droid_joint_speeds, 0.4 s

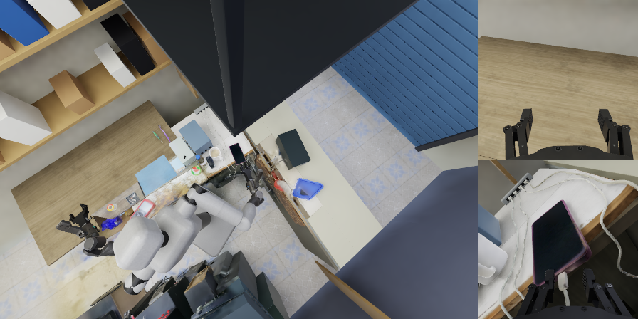R joints -71 4 32 -72 97 -20 59, -84 -564 3, 78 -58 -21, -58 -56 -60, 32. L joints -11 8 -3 -116 -8 51 -9, 573 237 256, 96 -13 -25, -13 -99 2, 72. Camera -209 -324 1353, 13 -19 -97, -84 -54 -1

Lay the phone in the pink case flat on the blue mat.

[0.10, 0.16, -0.09, 0.32, 0.74, 1.22, 0.37, 0.47, 0.00, 0.00, 0.00, 0.00, 0.00, 0.00, 0.00, 0.00]
